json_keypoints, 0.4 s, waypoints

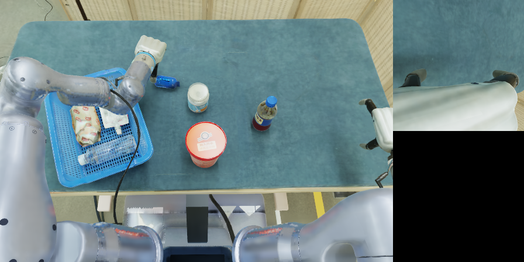R 325 -456 174, 45 12 -88, 89 6 46, 104, tips -5 74 138, -12 162 141, -21 84 90, -36 87 74, -51 84 64. L 561 129 116, 2 -14 -99, 98 -22 5, 85, tips 13 77 134, 29 150 148, 29 83 90, 42 89 75, 56 85 62. Camera -17 8 841, 43 -1 -90, 0 -100 1
{"right": {"points": [270.4, -470.3, 280.1, 269.8, -459.7, 145.5, 379.6, -452.4, 202.6], "thumb": [-4.9, 73.8, 137.7], "index": [-11.6, 162.0, 140.8], "middle": [-21.4, 84.1, 90.5], "ring": [-35.6, 86.7, 74.0], "little": [-51.4, 83.6, 63.7]}, "left": {"points": [558.2, 146.6, 235.0, 611.8, 118.0, 119.0, 509.6, 140.6, 113.5], "thumb": [13.3, 77.2, 134.4], "index": [28.7, 150.2, 147.8], "middle": [28.7, 82.7, 90.1], "ring": [42.4, 88.6, 75.1], "little": [56.3, 84.6, 61.8]}}

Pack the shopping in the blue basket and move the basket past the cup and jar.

{"left": {"points": [571.6, 130.7, 203.4, 621.8, 104.2, 86.0, 522.3, 126.9, 82.7], "thumb": [13.3, 77.1, 134.5], "index": [28.7, 150.3, 147.8]}}
